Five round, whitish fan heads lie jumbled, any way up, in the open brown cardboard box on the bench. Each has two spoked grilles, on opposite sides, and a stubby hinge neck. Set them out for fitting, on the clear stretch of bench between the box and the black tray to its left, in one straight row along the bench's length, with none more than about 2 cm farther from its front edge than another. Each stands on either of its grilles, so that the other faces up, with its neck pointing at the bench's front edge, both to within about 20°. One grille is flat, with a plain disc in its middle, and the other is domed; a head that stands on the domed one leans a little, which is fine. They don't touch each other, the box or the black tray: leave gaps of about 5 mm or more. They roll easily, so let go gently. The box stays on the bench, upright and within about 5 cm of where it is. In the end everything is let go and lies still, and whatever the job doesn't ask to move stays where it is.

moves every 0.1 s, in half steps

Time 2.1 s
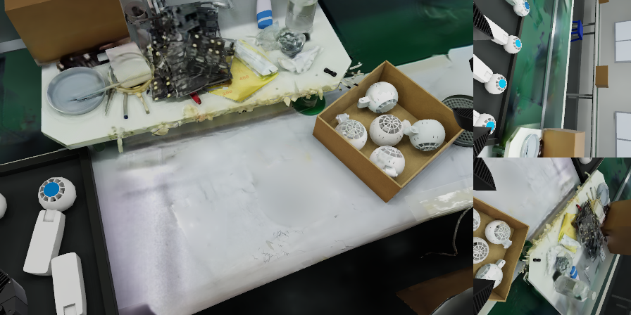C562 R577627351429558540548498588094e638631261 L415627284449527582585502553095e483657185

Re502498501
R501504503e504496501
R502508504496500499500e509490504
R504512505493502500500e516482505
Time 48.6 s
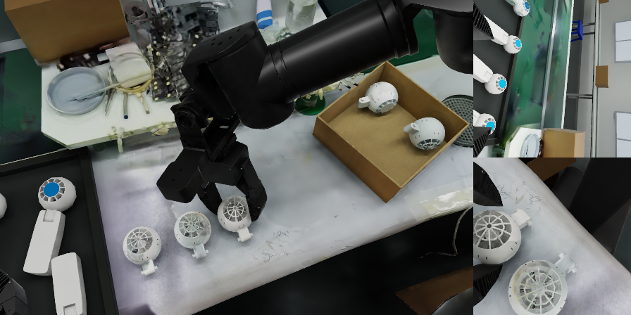C562 R501678322523590464412535532068e563581339 L415627284449527582585502553095e483657185

hold
hold
hold
hold
R498490503
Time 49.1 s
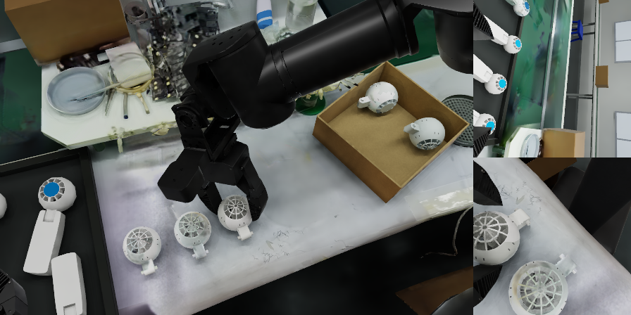C562 R502678322523590463412535532069e563581339 L415627284449527582585502553095e483657185

R495478508
R490470512
R485466516
R486468515
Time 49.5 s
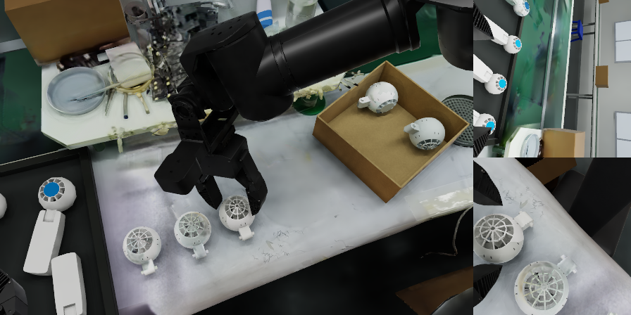C562 R501674323524590463412536531069e563580339 L415627284449527582585502553095e483657185

R488466511
R488464511
R490462512
R491462511
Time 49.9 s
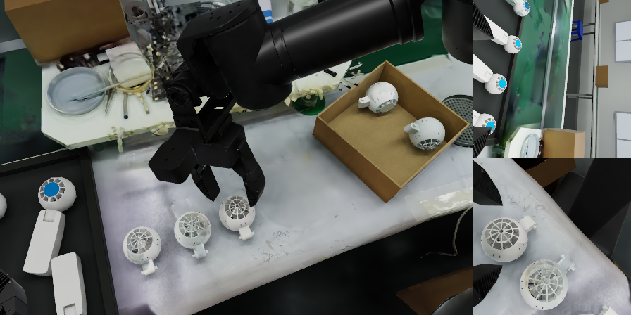C562 R500670325524590463412536531069e564578339 L415627284449527582585502553095e483657185

R491466511
R491478506
R493488503
R495492504
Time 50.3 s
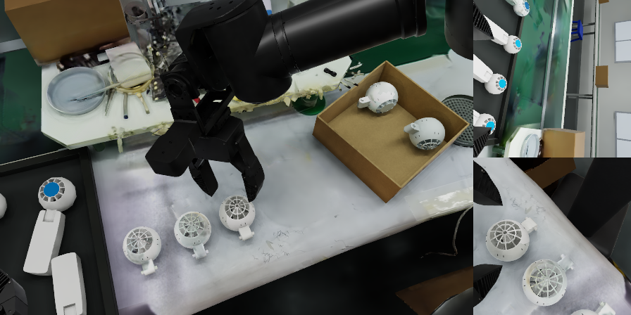C562 R500666325524590463412536531069e564576339 L415627284449527582585502553095e483657185

R495492504
R495492504
R496494502
R499496502
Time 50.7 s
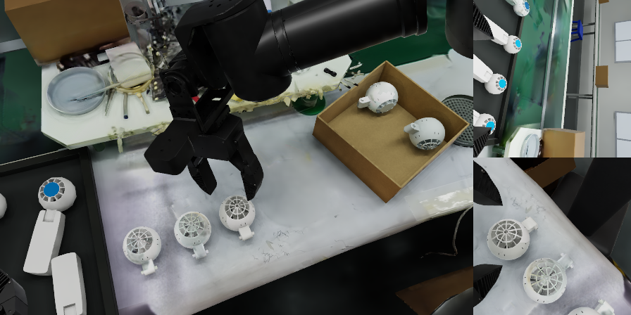C562 R499666326523590463412535532069e564576339 L415627284449527582585502553095e483657185

hold
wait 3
R502500501503498499500e498496499
R511504509507492497500e497486498
R524508518514482497500e495474497
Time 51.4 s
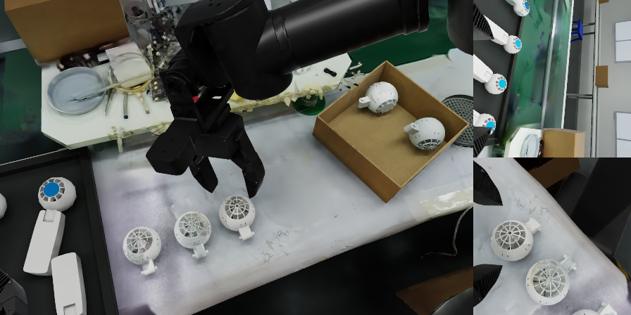C562 R501666327525591467411535529069e564573339 L415627284449527582585502553095e483657185

R539508528519472496500e497460493
R554504538522464493500e498450492
R571502549525460488500e499440487
R586498559526460486500e501432484
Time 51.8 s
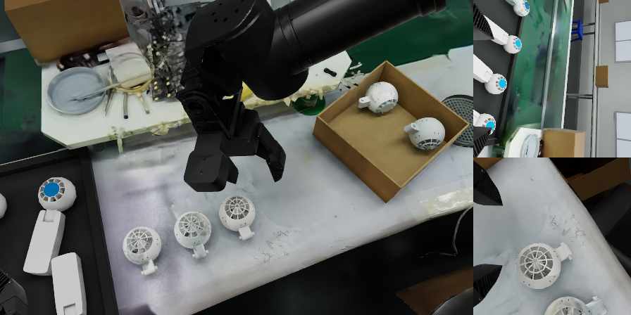C562 R512666335535593490407536511069e564563337 L415627284449527582585502553095e483657185

R603488565524458482500e507426478
R620476569521460475500e512422474
R633468568518466473500e516422472
R642458564513470473500e522422467
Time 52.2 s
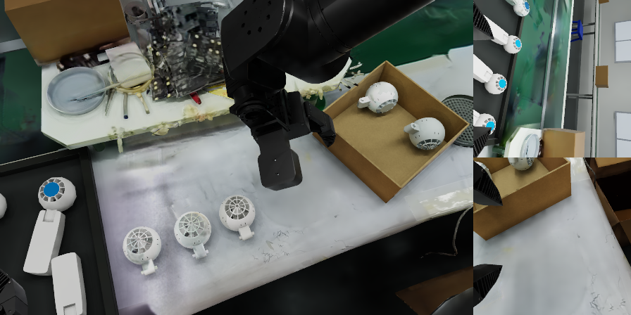C562 R536662349549586514414550491069e566548332 L415627284449527582585502553095e483657185

R650448555509476472500e526426464
R649442543506482473500e528430461
R642442531502488475500e528438461
R627446518500492478500e526448464
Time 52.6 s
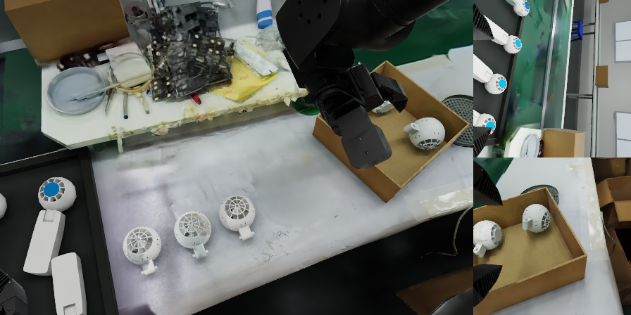C562 R565651356561576523426565482069e571535325 L415627284449527582585502553095e483657185

R606454510499496483500e524458470
R580464502499498487500e518470476
R548478500500500493500e510482485
R520490499e504492493
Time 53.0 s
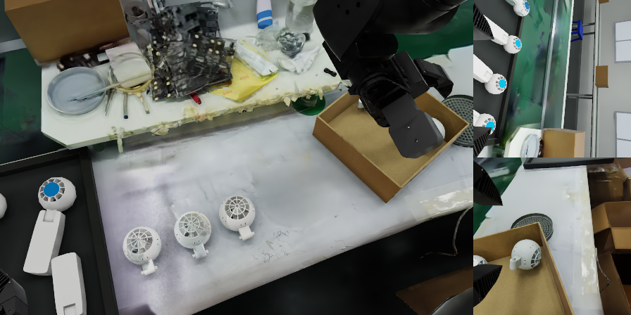C562 R578645357566571523431570481069e575530320 L415627284449527582585502553095e483657185

R507498500
hold
hold
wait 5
R503510502
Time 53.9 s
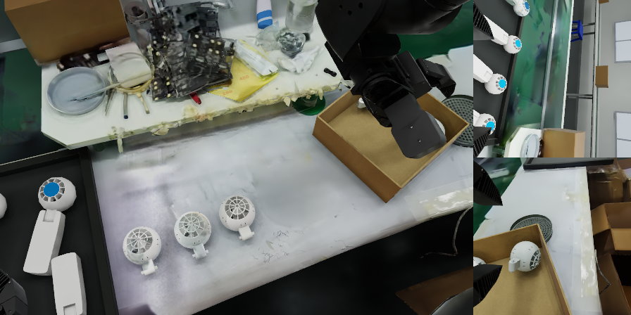C562 R579645357566571523432570481069e575530320 L415627284449527582585502553095e483657185

R507522504
R511530502498500499500
R513534499
R513532502498500496500
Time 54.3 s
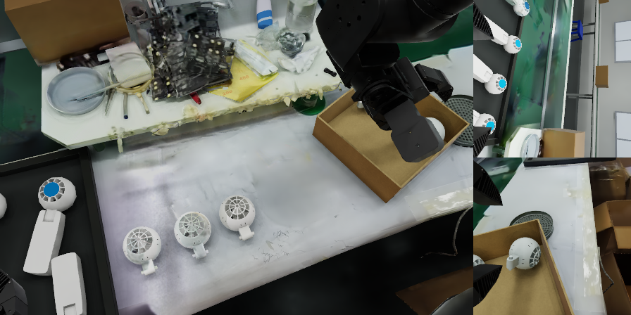C562 R580649358567571524432571480069e574532323 L415627284449527582585502553095e483657185

R512530500
R512530500
R512532500
R513532502
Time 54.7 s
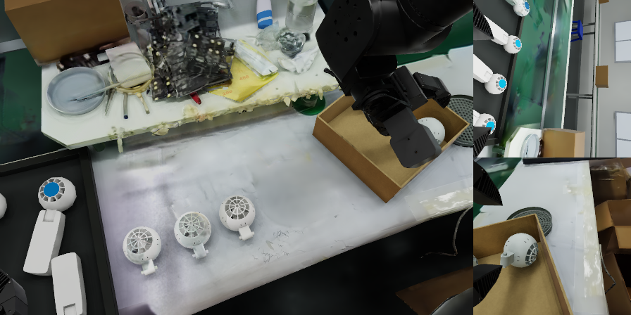C562 R582654359567570524433571480069e573535325 L415627284449527582585502553095e483657185

R512532500
R512532500497500498500
R512530500
R512530500
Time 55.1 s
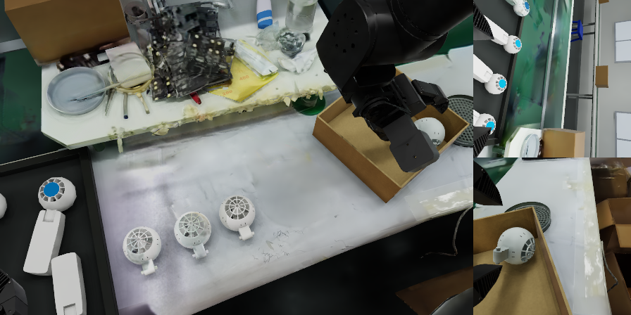C562 R584660360567570523433571479069e572540328 L415627284449527582585502553095e483657185

R512532500
R512534500
R513532502
R513532502
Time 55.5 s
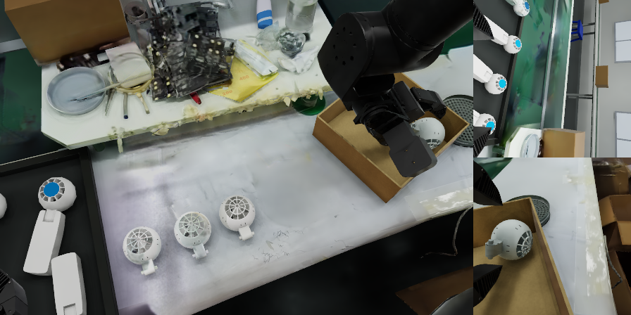C562 R586666361567570523433571479069e571544330 L415627284449527582585502553095e483657185

R512530500498500499500
R517528499
R522526503
R525524502
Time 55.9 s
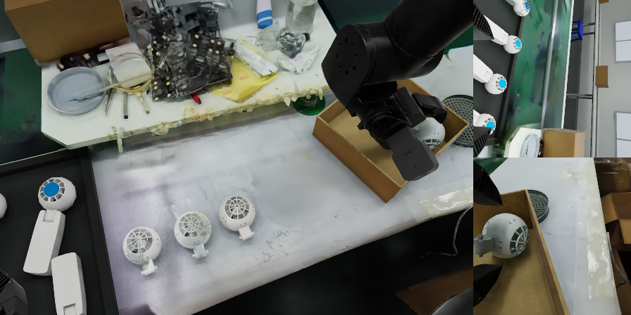C562 R589670362567570523433571479069e571547332 L415627284449527582585502553095e483657185

R524524504
R524526504
R524526504
R525524502
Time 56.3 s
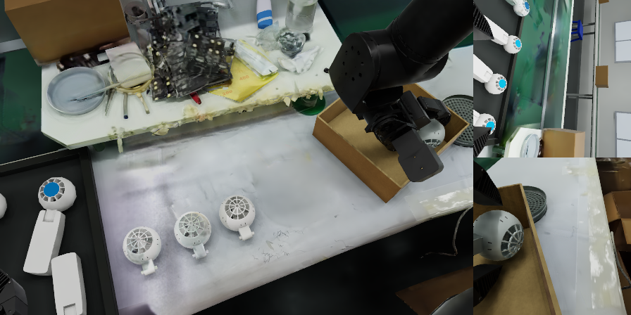C562 R592675363567570523433571479069e572550334 L415627284449527582585502553095e483657185

R521518501
R514514500
R510512499
R508508498498500499483
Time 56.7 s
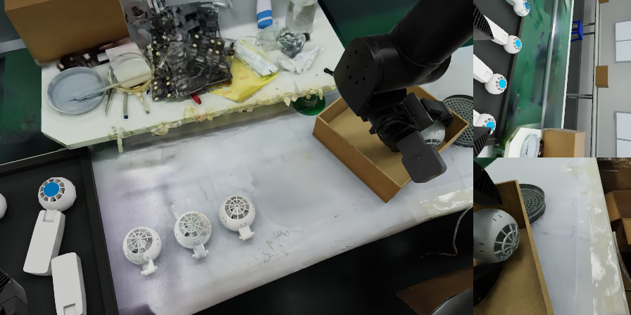C562 R594676364567570523433571479067e573552335 L415627284449527582585502553095e483657185

R507506497498500499483
R505504496498500499486
R505504496498500499491
R505504496498500499491
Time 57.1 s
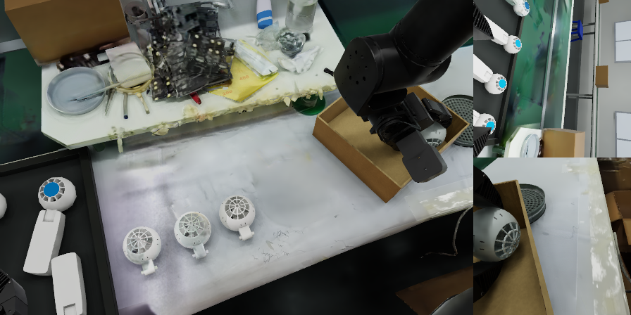C562 R595676364567570523433571478061e573552334 L415627284449527582585502553095e483657185

R505504496498500499491
R505492496
R503480495
R501470498
R495466504
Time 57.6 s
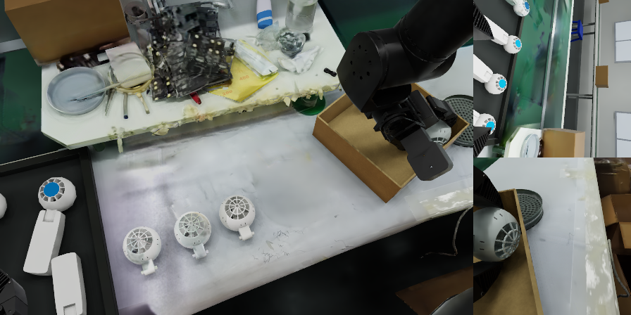C562 R596673363568570522434571477061e574549333 L415627284449527582585502553095e483657185

R498466503
R498466503
R498466503
R495472504
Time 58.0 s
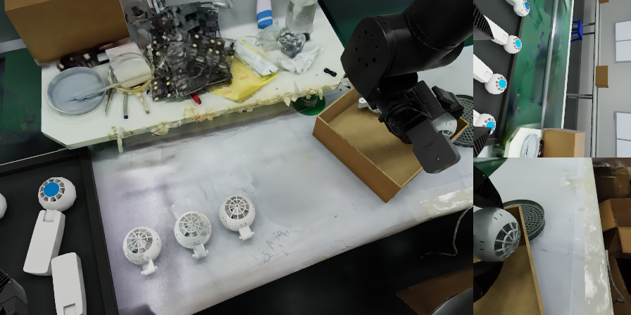C562 R596668363568570522434571477061e575545331 L415627284449527582585502553095e483657185

R496472502
R498468503
R498464503
R498466503
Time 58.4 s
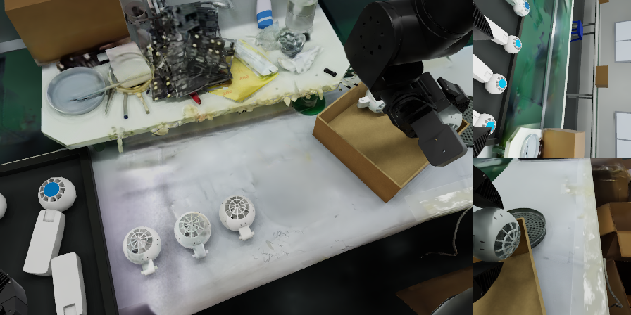C562 R596662363568570522434571477061e576541329 L415627284449527582585502553095e483657185

R498466503
R498466503
R496464502
R496472502
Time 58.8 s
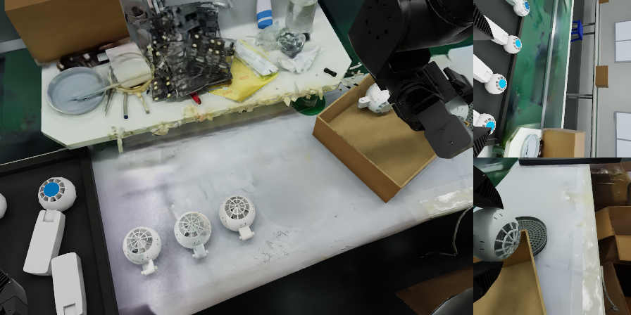C562 R595656363568570522434571477061e578537326 L415627284449527582585502553095e483657185

R498484503
R499492502
R499494502
R498496503
R498496503
R499496502
R499496502
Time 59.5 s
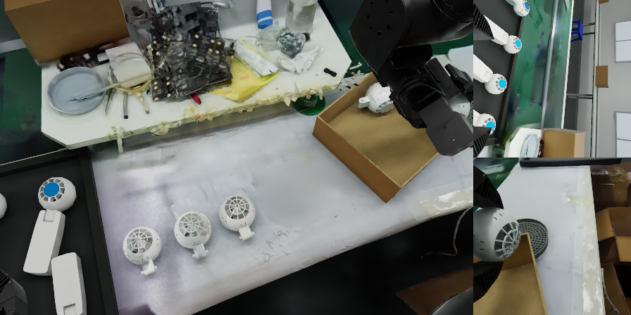C562 R595655363568570523434571478061e578535325 L415627284449527582585502553095e483657185

hold
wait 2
R498498499502506504490e507496497
R497498493503516517490e528486490
R490498489503530535490e559476479
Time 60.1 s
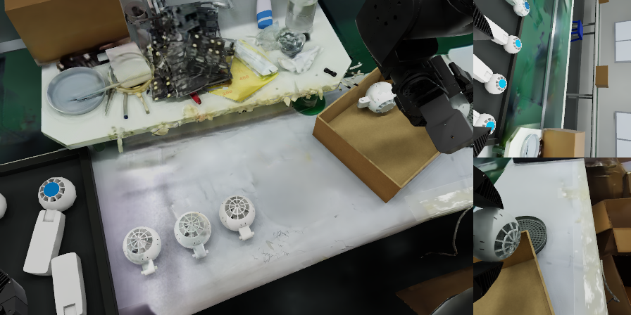C562 R594655362563575518426566484061e582534324 L415627284449527582585502553095e483657185

R478496486505542551490e587472469
R459492490508550565490e607474460
R436488496508552575490e617484452
R416480505508552579490e618500451
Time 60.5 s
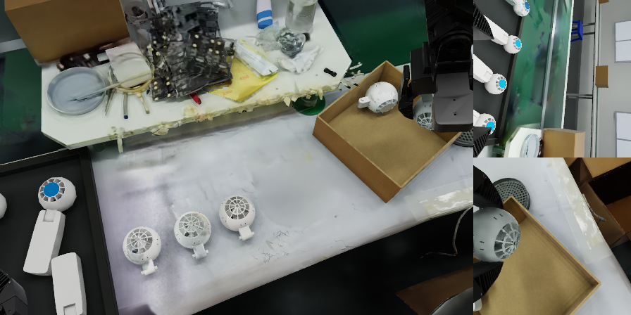C562 R584653360524597505404523517061e603530316 L415627284449527582585502553095e483657185

R403470513507548581490e612514454
R401462519507540576490e599524458
R411456523505534565490e581530467
R430460519503524550490e560528477
